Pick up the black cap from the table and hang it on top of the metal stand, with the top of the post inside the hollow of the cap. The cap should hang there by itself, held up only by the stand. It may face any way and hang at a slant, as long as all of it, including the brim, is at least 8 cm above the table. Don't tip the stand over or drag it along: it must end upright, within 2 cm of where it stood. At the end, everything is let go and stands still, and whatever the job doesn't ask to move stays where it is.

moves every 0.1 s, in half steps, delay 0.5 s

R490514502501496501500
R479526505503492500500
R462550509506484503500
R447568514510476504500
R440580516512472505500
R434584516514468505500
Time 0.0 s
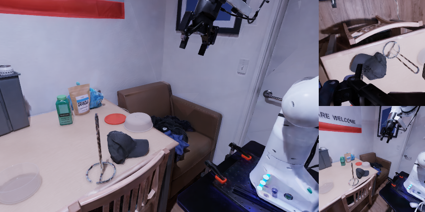C525 R526524401476596490419474447088e637474335

R434582516514466505500
R441572515513468506500
R441570517516464506500
R439572518517460508500
R450558514516466506500
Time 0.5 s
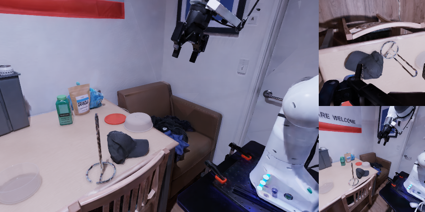C525 R519533403476597491426476437088e634471339

R448562516516464506500
R446564519519458506500
R457550515516468506500
R454556515517464505500
R450560517519460506500
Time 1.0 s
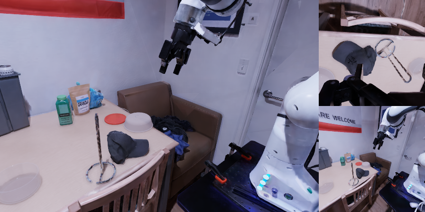C525 R508546405474596493442479421088e627467346

R443568519522454506500
R439574520523450507500
R437576522523448507500
R437576522523448507500
R438574525523448507500
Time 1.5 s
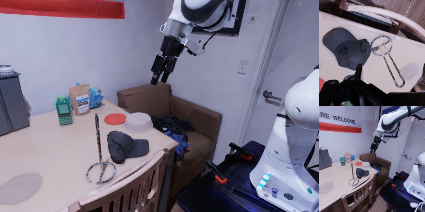C525 R499556408472596496461485409088e618464354

R435570525523448507500
R431568526522448509500
R428566527522448509500
R425568527520448507500
R423570525519450509500
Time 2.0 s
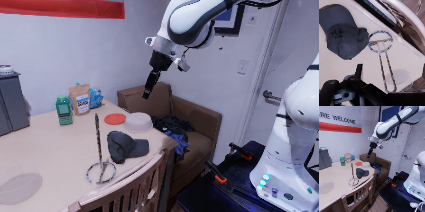C525 R489569410469595499491496401088e607462362

R422574524519450509500
R422576524520450510500
R439556520515464508500
R439556518515466508500
R436556518516464509500
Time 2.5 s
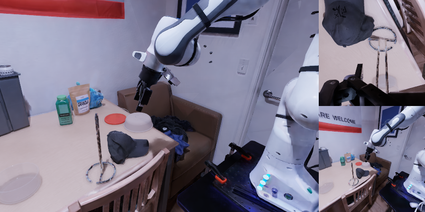C525 R479582413466594501523509403088e593464370

R443546516515468508500
R441556517513468506500
R439564523515466508500
R442560523513470509500
R439570523512470508500
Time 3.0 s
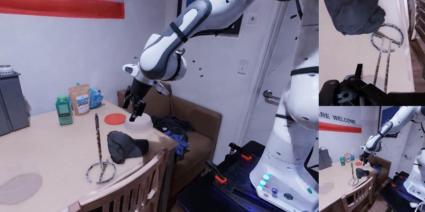C525 R469595416463593501547520414088e578469378

R437576522512470508500
R435580522512470508500
R447560520509478508500
R451560518509482508500
R457556515507484507500
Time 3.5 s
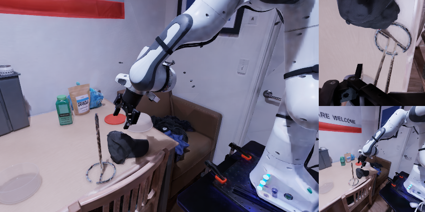C525 R460606418460592500563528428088e567476384

R461552513509484505500
R464548513509486505500
R470536513506488505500
R475530510506490505500
R479524508506492505500
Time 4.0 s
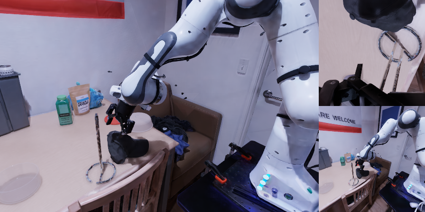C525 R452619419458591499572532439088e558486392

R484520509504492504500
R485518508504492504500
R486518509504492504500
R488514508503494505500
R491512508503496505500
